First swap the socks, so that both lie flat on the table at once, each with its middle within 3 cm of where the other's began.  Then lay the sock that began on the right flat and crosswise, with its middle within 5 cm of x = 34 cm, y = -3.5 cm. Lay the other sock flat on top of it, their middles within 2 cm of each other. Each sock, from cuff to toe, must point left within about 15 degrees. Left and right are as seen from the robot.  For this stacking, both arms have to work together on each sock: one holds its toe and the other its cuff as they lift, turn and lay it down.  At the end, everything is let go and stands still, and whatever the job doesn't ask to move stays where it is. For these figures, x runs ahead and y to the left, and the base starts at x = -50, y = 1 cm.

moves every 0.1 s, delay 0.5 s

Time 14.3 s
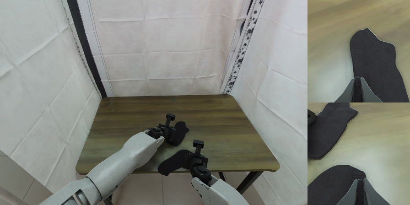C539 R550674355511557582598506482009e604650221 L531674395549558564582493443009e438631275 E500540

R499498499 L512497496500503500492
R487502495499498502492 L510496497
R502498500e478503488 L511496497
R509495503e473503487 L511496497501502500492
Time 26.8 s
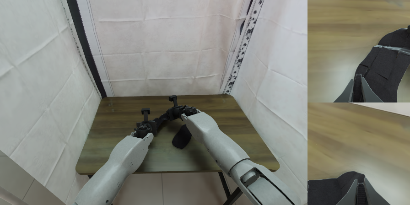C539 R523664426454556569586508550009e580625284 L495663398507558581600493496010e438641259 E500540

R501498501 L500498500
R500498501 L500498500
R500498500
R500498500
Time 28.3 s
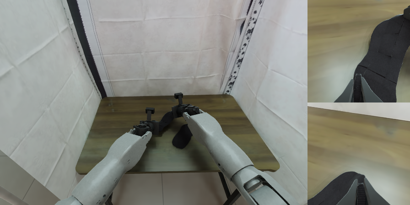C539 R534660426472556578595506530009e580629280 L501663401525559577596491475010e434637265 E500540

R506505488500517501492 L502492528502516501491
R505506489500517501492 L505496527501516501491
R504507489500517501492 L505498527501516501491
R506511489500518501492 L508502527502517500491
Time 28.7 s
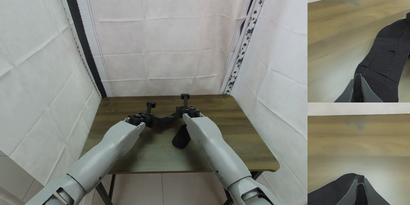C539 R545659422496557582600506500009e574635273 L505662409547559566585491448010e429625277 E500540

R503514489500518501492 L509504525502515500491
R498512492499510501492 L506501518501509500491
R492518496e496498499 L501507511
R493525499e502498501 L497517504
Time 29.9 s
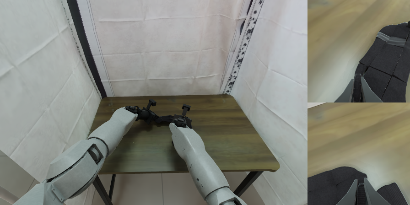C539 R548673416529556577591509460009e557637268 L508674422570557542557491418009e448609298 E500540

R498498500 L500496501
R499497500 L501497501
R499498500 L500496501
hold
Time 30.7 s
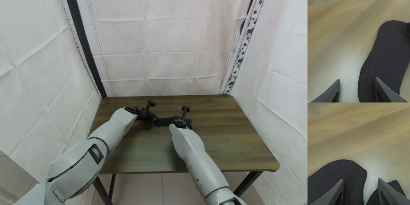C539 R548675416529557577591508460045e557637268 L506675423569558544558493419045e448609298 E500540

R512486492501492500500 L499489481500492500500e475518476
R506497496500492500500 L499499486499491500500e486519479
R512496493500489499500 L512501472499489499500
R511496491499485499500 L514504465498484501500
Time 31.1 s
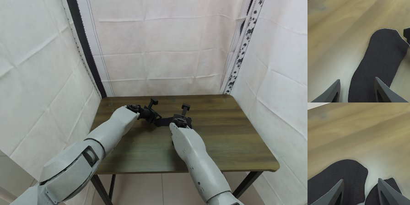C539 R547669413527557578592508462045e558639265 L510668421569558544557493418045e443610296 E500540

R511493489500481500500 L520502458498483499500
R516496493500489499500 L516505468498491499500
R519498493500490498500 L515506469499490499500
R512497490500485499500 L512503469499485500500
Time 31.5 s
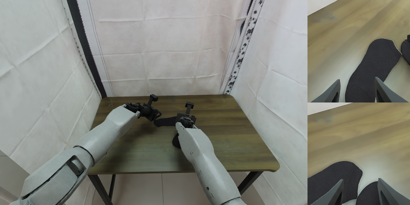C539 R551664411520557580595508470045e565642262 L509661418564557552566494425045e434615289 E500540

R505495492500487500500 L515494476500489498500
R516498492500489499500e542492496 L524501469499491498500
R516498491500485499500e550488497 L522503466498486499500
R511497491500487499500 L517502472499490498500
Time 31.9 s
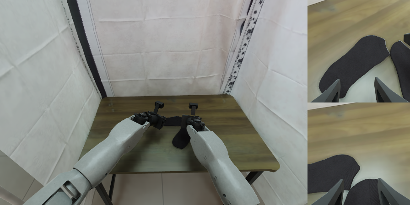C539 R555663407503557582599507491045e580644258 L514664405550559564581494442045e433628276 E500540

R521494493500488498500 L525503468498491497500
R517493492501485499500 L519501467499486499500
R511493494501489499500 L513496477500489499500
R516495495501490499500 L525499471499491498500
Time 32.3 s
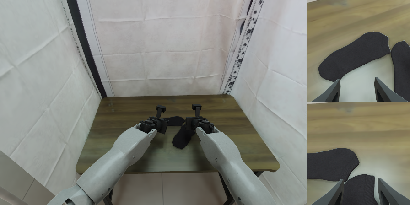C539 R552663403483557580599509514045e593642256 L515660397533557575592497462045e437636267 E500540

R512494493501486500500e538479503 L518499470499486499500
R508495493500488499500e532480503 L513498476499488499500e527510478
R519492498501491498500 L522500475499493497500
R516490499501491499500 L514499479500491499500
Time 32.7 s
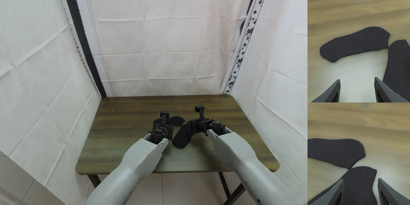C539 R558662399470557576595508532045e608638255 L522660386523557579597494475045e447644256 E500540

R510491497501491500500 L509496482500490499500
R508496497501493499500 L509495485500493499500e536506475
R507498498501495499500 L510498488500496499500e534505477
R503502501 L509505492
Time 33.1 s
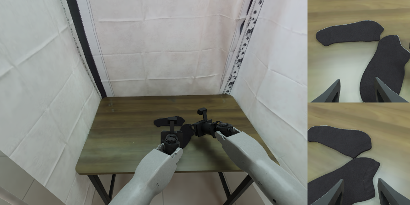C539 R560662396458557570588508547045e619633255 L529662376512559580599494490045e457649248 E500540

R501503503 L510509496
R499503504 L500507502
R498504503 L497506505e510499495
R498504503 L498505505e511499494
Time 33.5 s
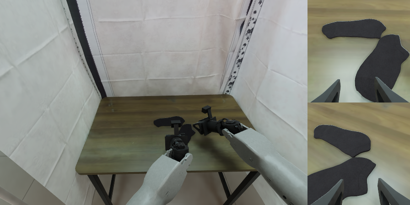C539 R561660395450556566583508556045e624629256 L528660373501557582600495502045e465651243 E500540

R497504503 L497507503
R497501503 L507506497
R498498502 L505504497
R499496501 L502500498
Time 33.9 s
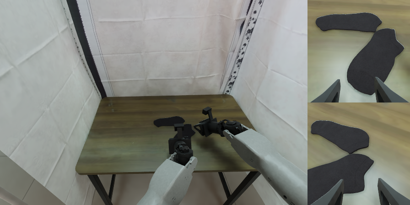C539 R563663395451557566582507556045e624629257 L531663371503557582600494501045e470652239 E500540

R499497501 L502499499
R500497501 L502499499
R500496501
R499497501
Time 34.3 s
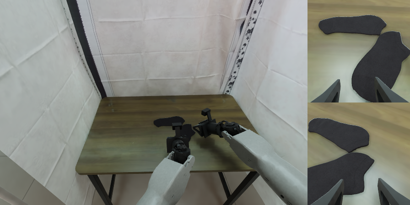C539 R562665396450557566582507556045e623629257 L530664373501557582600495502045e472652238 E500540

R500498501
R500498500
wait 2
R495509504 L498511503
R491519508 L497524506
R489524508 L496528507
R489521507 L496522509e505497502
R494513506 L496513508e506497502
R498508506 L495509507
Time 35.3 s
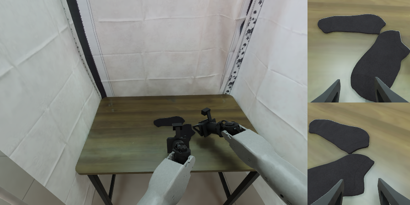C539 R562665397450556566582506556045e622629258 L531665373502557582600493502045e472652238 E500540

R498505504 L500504504
R498503504 L501503504
R499501502500500500460 L500502503500499500460
R500499501499500500460 L499501501499500500460
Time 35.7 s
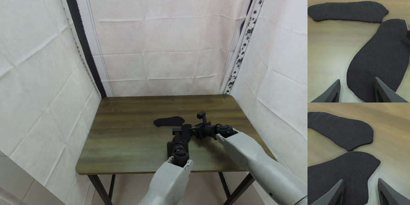C539 R559675399450557565582507557045e618630260 L530675375502558581600494501045e472652238 E500540

R501499500499500500468 L498500500499500500468
R499499499499500500488 L500499501499500500488
R500501499500500500492 L498498501500500500490
R500500499500500500492 L499498501500500500490
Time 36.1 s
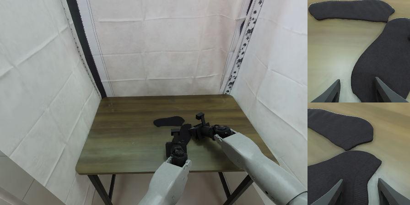C539 R558677401450556566582507557039e616631262 L530677376501557582600494503039e473652239 E500540

R500499499500500500492 L498499501500500500490
R501491500 L498490500
R502483501 L497483499
R502469502 L497470498
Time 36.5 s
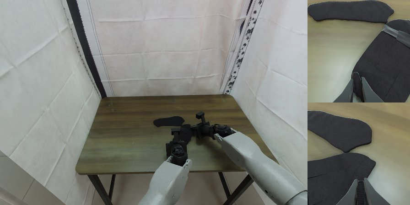C539 R558676401450556566582507557009e615630262 L530677377501557582600494503011e473651239 E500540

R503459503 L496457499
R507468505 L498469500
R506483505 L499487500
R502496501 L500498500
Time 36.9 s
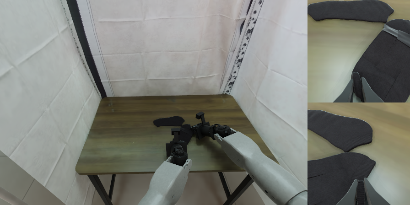C539 R557675401449557565582507557009e616630262 L530676376502558581600494502011e473651239 E500540

R500501498
hold
R501497501
R501496501
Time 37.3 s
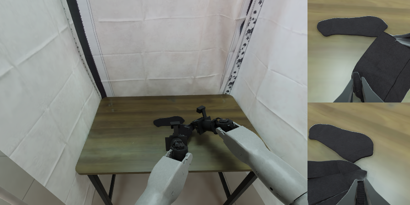C539 R558663402449555566582507557009e618629262 L529665377502557582600493502011e473651240 E500540

R500497501
R500497501
R500497501 L500498500
R500497500 L500498500
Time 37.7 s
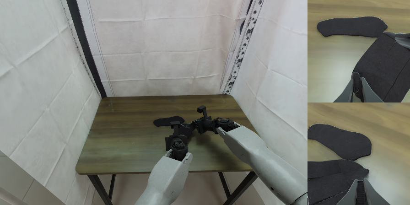C539 R558665401449556565582507557009e619629262 L529665377502557582600493502011e473651240 E500540

R500497500 L500498500
L500498500
L500498500
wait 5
L500498500
L500498500
hold
R497494505500506500492 L493493512500505500491
R495488511500512500492 L485487523500511500491
R491486510500511501492 L482486525500512501491
R483489508500510501492 L470483533501510503491
R487492509500513501492 L475487534501513501491
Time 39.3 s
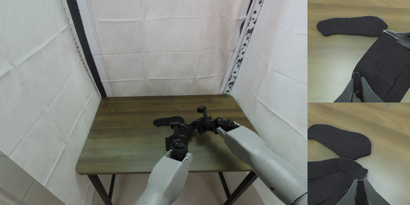C539 R558665401449556565582507557009e618629262 L529665376502557582600493502010e473651240 E500540

R489494507500511501492 L482491526500511501491e461484530
R486496506499510501492 L476491529501510502491e459480533
R488496508499513501492 L478491532501514502491
R489496506500510501492 L480492527501510501491
